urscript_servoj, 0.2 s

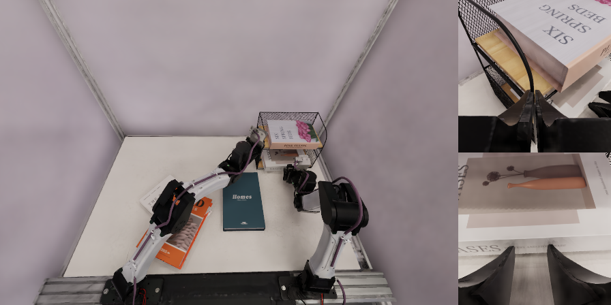R joints -6 115 41 62 -8 -1, 488 -336 49, 98 3 -20, 3 -100 -1, 35. L joints -45 140 115 25 -5 -1, 521 -182 192, 77 -64 -4, -64 -77 0, 4. Camera -68 1 836, 64 -4 -77, -2 -100 3
servoj([-0.1082, 2.0101, 0.7147, 1.0889, -0.1451, -0.0160]) # right
rq_move(152) # right
servoj([-0.7784, 2.4398, 2.0056, 0.4357, -0.0881, -0.0123]) # left
rq_move(242) # left

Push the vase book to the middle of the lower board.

servoj([-0.0959, 2.0303, 0.7540, 1.0559, -0.1279, -0.0088]) # right
rq_move(150) # right
rq_move(255) # left
